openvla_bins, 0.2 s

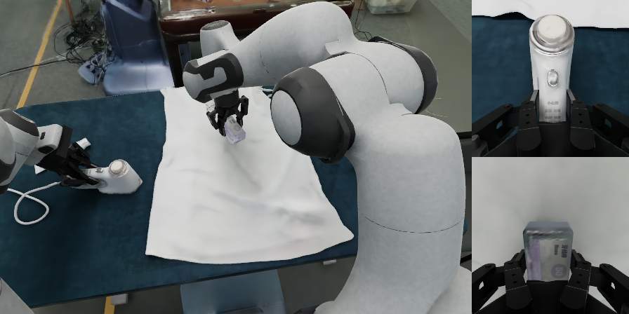R -15 -95 965, 11 68 72, 84 -45 30, 52. L -415 51 877, 50 43 75, 11 83 -55, 32. Camera 833, 0 -55 -84

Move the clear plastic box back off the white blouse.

106 111 151 128 128 128 36 128 128 128 128 128 128 1
